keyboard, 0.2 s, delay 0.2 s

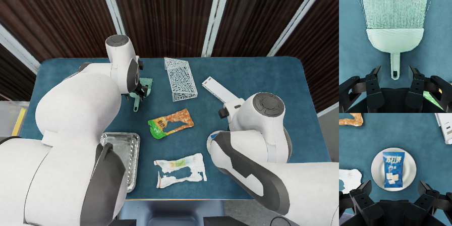R 224 731 177, 1 100 -1, 95 -1 32, 85. L -164 792 386, 0 99 -10, 100 0 -9, 50. Camera 849, -1 93 36, 100 1 0

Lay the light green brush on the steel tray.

L> f5
